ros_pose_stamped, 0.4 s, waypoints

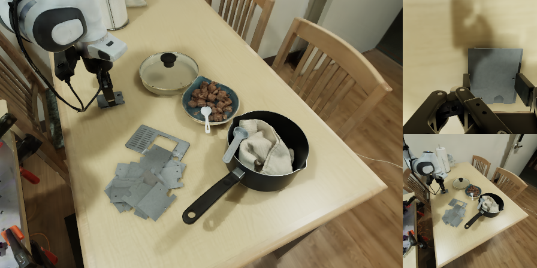R 359 245 23, -1 -2 -100, 0 100 -2, 58. Camera 372 -392 586, 27 55 -79, 92 -40 4
pose: {position: {x: 0.3593, y: 0.2446, z: 0.0233}, orientation: {x: -0.002, y: -1.000, z: 0.012, w: 0.006}}
gripper: {position: 0.0578}

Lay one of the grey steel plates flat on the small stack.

pose: {position: {x: 0.3635, y: 0.2516, z: 0.0166}, orientation: {x: -0.008, y: -1.000, z: -0.001, w: 0.001}}
gripper: {position: 0.0458}
